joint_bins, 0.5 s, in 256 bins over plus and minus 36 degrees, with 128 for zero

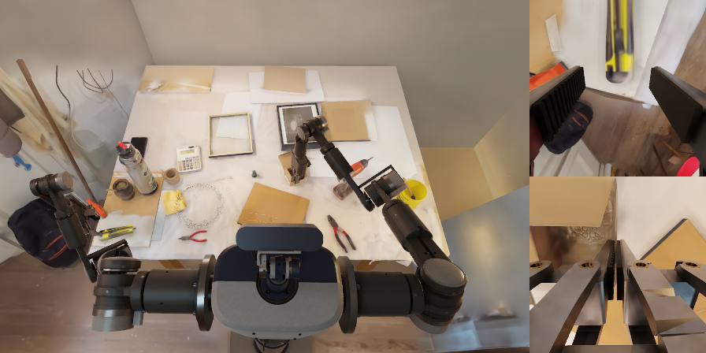R joints -30 95 52 -50 31 104 100, 564 -103 63, 0 -1 -100, -92 -39 1, 2. L joints -106 -60 61 -109 -31 136 90, 320 706 105, 3 -7 -100, -97 -25 -1, 60. Camera -165 15 1293, 52 2 -85, 1 -100 -1

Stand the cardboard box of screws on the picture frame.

133 129 119 116 140 139 143 0 128 128 128 128 128 128 128 210
